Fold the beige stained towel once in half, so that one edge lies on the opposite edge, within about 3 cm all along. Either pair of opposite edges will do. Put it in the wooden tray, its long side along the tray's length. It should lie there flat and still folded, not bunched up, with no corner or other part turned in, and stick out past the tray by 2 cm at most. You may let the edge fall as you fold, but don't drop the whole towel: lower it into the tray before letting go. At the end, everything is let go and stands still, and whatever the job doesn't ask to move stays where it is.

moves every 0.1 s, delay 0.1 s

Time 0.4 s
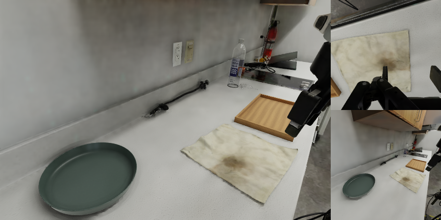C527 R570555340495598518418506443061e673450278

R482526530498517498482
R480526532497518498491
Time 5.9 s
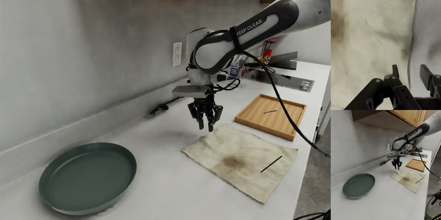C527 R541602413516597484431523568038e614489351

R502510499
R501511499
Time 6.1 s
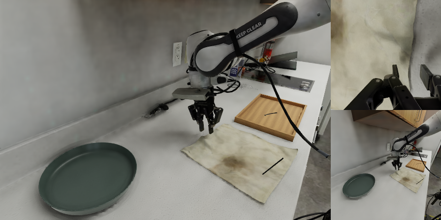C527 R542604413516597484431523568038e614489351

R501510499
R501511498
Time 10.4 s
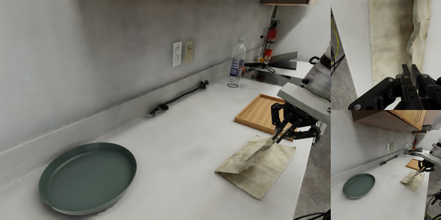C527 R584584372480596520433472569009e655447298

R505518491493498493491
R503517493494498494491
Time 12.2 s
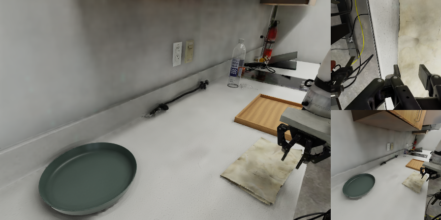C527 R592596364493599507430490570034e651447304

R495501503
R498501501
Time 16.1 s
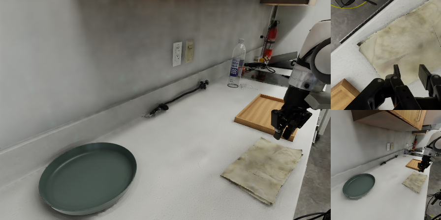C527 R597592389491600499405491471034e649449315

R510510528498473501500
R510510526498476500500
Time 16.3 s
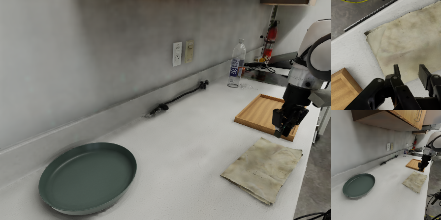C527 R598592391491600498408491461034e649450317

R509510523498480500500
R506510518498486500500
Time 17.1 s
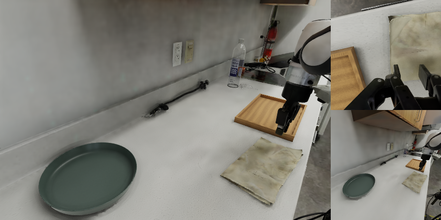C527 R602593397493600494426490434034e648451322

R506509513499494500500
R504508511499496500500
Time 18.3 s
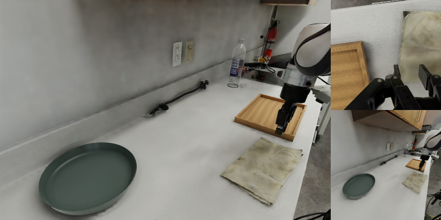C527 R604595401493599493430490429034e647453326

R499498498
R499498498
R499498498
R499498498
R499498498
R499498498
R501507497500501500500
R502516496500503500500
R504524495500503500500
R505532496500504500500
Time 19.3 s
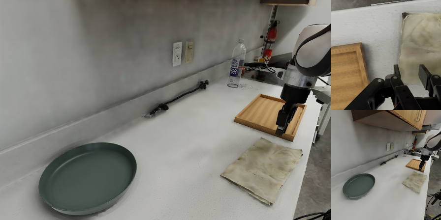C527 R604596401493599492430489429034e647453326

R503533499501503500500
R501532501
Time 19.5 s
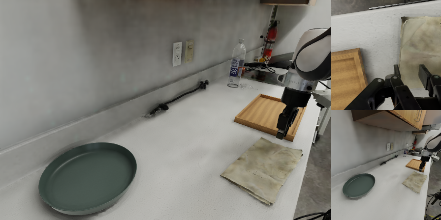C527 R605599399493599491429489431034e646454328

R499526503
R498521503
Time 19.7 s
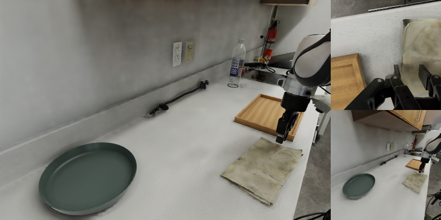C527 R605603398493599491428489432034e645455330

R497515504502501501466
R497511504502501501466
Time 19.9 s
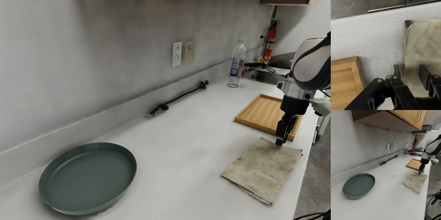C527 R606605398493599491428489432032e644456331

R497508504502500501469
R498507504502500500478
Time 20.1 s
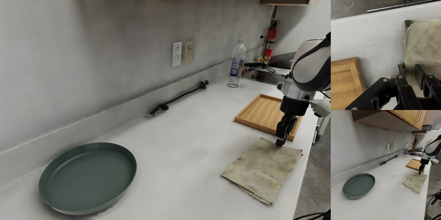C527 R606606398493599491427489432017e644456332

R498507504502500500488
R498507504502500500491
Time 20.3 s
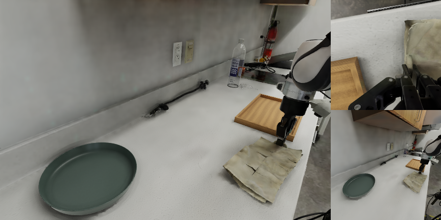C527 R605606398493599491427489432009e644456332

R498507503502500500491
R499506502501500500491
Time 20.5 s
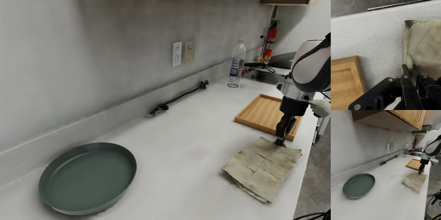C527 R605606399493599492427489432009e644456332

R499505501
R500504500
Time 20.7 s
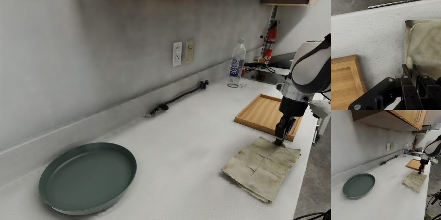C527 R605607399492599493427490432009e644457333

R500503500
R500503500
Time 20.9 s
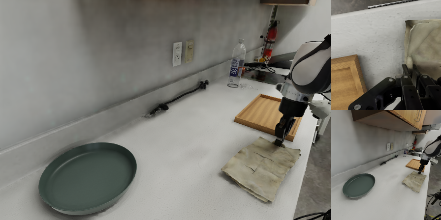C527 R605607399492599493427490432009e644457333

R500481500
R500459499
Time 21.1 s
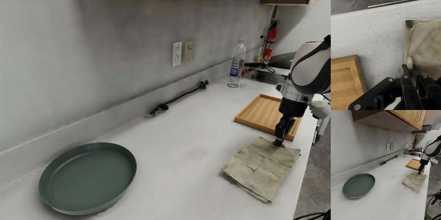C527 R605607400492599493427490432009e643457333

R501438499
R502421498
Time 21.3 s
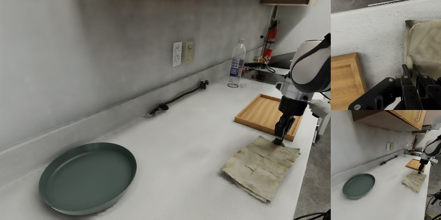C527 R604605400492599493428490432009e644456331

R504432496
R507451494
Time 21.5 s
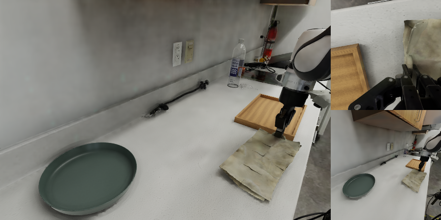C527 R603596401492599493428489432009e646453327

R509472493
R511485492
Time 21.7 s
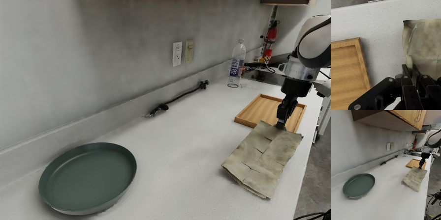C527 R602589401491599494428489431009e648451322

R511490493
R509490494
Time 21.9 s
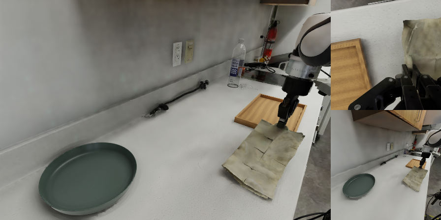C527 R603589400492599493428489432009e649451321

R505491496
R502493498
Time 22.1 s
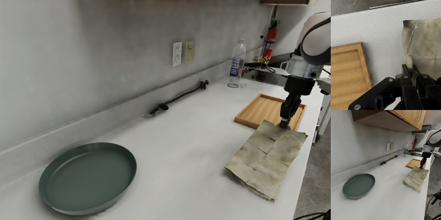C527 R605588400493599492427489432009e650451320

R500496499
hold
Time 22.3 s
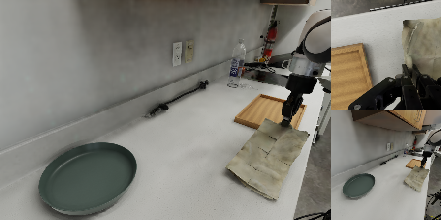C527 R605586399493599493427490432009e650450319

hold
R499502501
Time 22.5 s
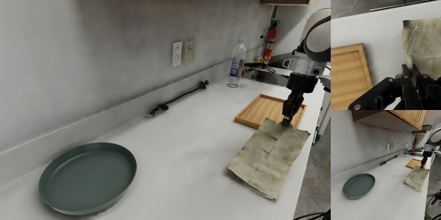C527 R605586399493599493427490432009e651450318

R499502501
R499502501
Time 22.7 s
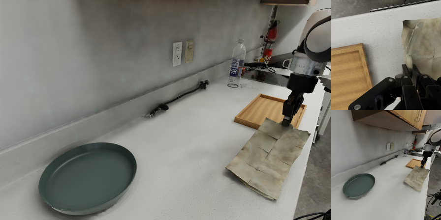C527 R605586399493599493427490432009e651450318

R499502501
R499502501
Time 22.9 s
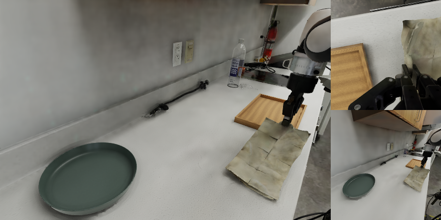C527 R605586399493599493427490432009e651450318

R499502501
R499502501
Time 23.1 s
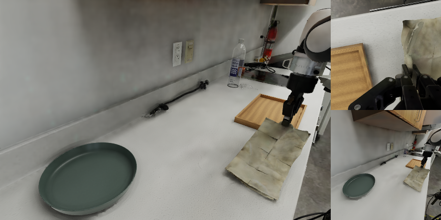C527 R605586399493599493427490432009e651450318

R499502501
R499502501
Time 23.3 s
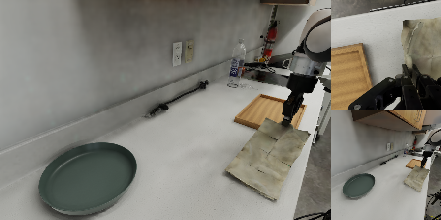C527 R605586399493599493427490432009e651450318

R500502501
R499501502
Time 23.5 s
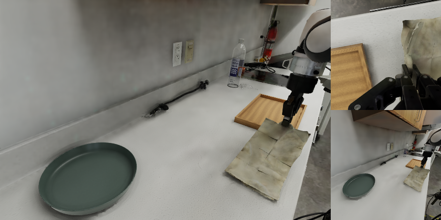C527 R605586399493599493427490432009e650450318

R502499517501499500491
R505496531
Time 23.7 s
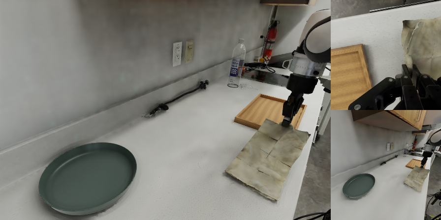C527 R605586399493599492427490432009e650450319

R507495545502498499491
R507496539
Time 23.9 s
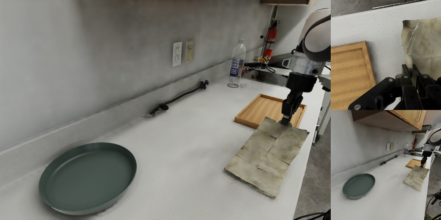C527 R606586403493600494427491432009e650450320

R508497541500497499491
R509498542500496498491
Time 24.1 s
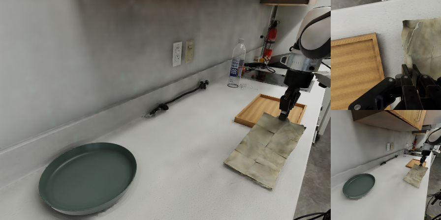C527 R607585409494600495427492432009e649451323

R511497548500496498491
R509498539500496499491
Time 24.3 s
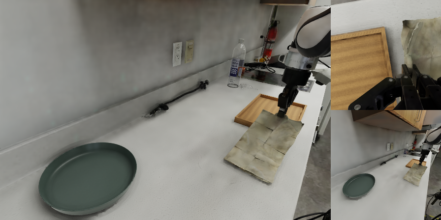C527 R608584414495600496427493431009e649453326

R510498540499496499491
R511498542500496499491
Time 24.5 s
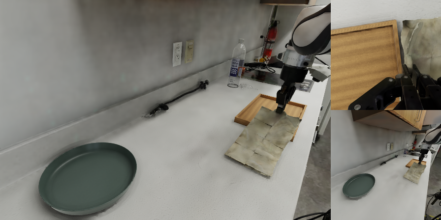C527 R609584419495600497428494431009e648454328

R513497547500496499491
R510498539500497499491
